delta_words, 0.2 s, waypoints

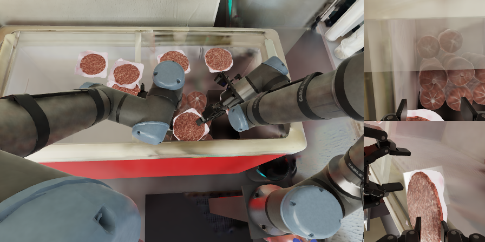R 123 720 273, -69 60 -39, 53 80 30, 26. L 3 736 280, 1 100 1, -4 -1 100, 71. Camera 722, 7 93 36, 100 -7 0

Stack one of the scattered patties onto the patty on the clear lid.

R left 20 away 2 tipaway 1 tipright 1 L left 5 down 5 away 1 tipaway 0 close 1
